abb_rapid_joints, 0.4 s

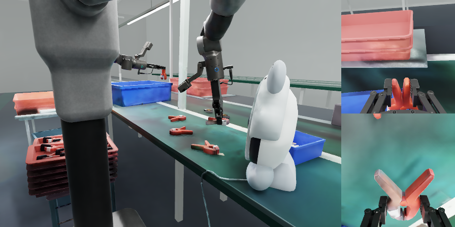R joints 105 32 -125 -101 9 24 63, 411 -172 58, 11 -13 -98, 76 65 0, 42. L joints 63 94 -34 -94 -84 -21 18, 562 526 229, 98 16 -12, 14 -98 -13, 24. Camera -93 -682 242, 50 84 -23, 86 -51 0
T_ROB_R: MoveAbsJ [104.9,32.0,-124.8,-100.7,9.0,24.0,62.6], vmax, fine, tool0;
T_ROB_R: g_MoveTo 41.9;
T_ROB_L: MoveAbsJ [62.8,94.4,-34.3,-94.3,-84.0,-20.6,18.3], vmax, fine, tool0;
T_ROB_L: g_MoveTo 24.3;

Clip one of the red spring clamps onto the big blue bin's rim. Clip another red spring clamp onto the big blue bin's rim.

T_ROB_R: g_MoveTo 0.0;
T_ROB_L: MoveAbsJ [65.3,96.7,-33.1,-92.6,-86.1,-24.1,18.1], vmax, fine, tool0;
T_ROB_L: g_MoveTo 0.0;
